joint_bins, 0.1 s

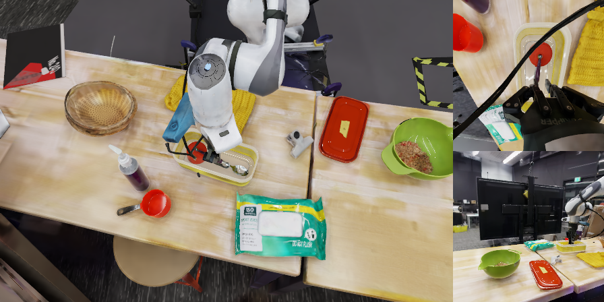R joints -2 -8 -18 -135 -2 126 -88, 448 -167 58, -1 3 -100, -93 37 2, 26. Camera 835 -153 821, -46 1 -89, 3 100 0

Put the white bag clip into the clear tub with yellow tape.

129 122 132 125 128 125 139 97
